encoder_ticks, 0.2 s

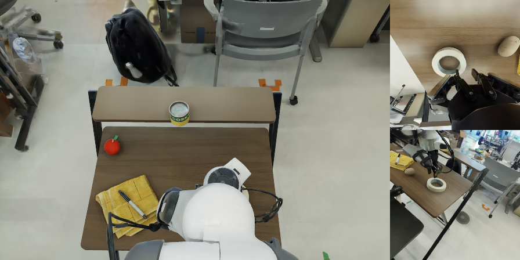R joints -3 39 0 -126 13 183 -17, 598 -45 57, 28 -1 -96, -1 100 -1, 44. Camera 245 2 1034, 51 3 -86, 5 -100 -1
2012,2497,2054,615,2193,4129,1860,44

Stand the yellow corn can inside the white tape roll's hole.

2084,2434,2004,642,2193,4024,1893,53
